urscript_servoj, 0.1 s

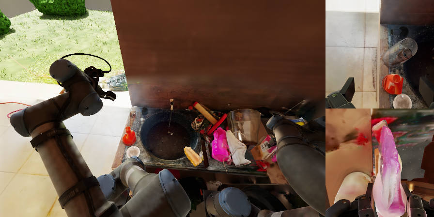R joints -127 -92 -116 -61 100 -217, 325 -648 160, 13 12 -98, -1 99 12, 40. L joints -44 -54 -110 -85 69 40, 378 365 421, 48 -2 -88, 1 -100 3, 87. Camera -121 25 931, 67 4 -74, 8 -100 2
servoj([-2.2134, -1.5974, -2.0221, -1.0637, 1.7396, -3.7939]) # right
rq_move(138) # right
servoj([-0.7719, -0.9494, -1.9264, -1.4808, 1.2094, 0.7013]) # left
rq_move(2) # left

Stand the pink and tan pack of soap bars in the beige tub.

servoj([-2.2450, -1.5677, -1.9236, -1.1858, 1.7418, -3.8104]) # right
rq_move(254) # right
rq_move(0) # left
